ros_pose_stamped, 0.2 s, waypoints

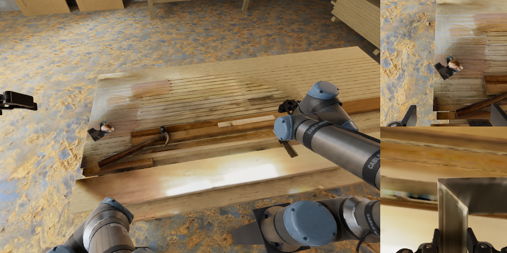R 333 -497 85, -2 -1 -100, 13 -99 0, 34. L 382 411 435, 50 0 -87, 0 -100 1, 88. Camera 1 -2 803, 55 -9 -83, -16 -99 -1
right_pose: {position: {x: 0.3334, y: -0.4975, z: 0.0851}, orientation: {x: 0.998, y: 0.063, z: -0.013, w: 0.002}}
right_gripper: {position: 0.0340}
left_pose: {position: {x: 0.3820, y: 0.4112, z: 0.4352}, orientation: {x: 0.967, y: 0.000, z: 0.256, w: 0.003}}
left_gripper: {position: 0.0876}

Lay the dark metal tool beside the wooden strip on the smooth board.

right_pose: {position: {x: 0.2670, y: -0.4867, z: 0.0448}, orientation: {x: 0.999, y: -0.031, z: -0.017, w: 0.002}}
right_gripper: {position: 0.0000}
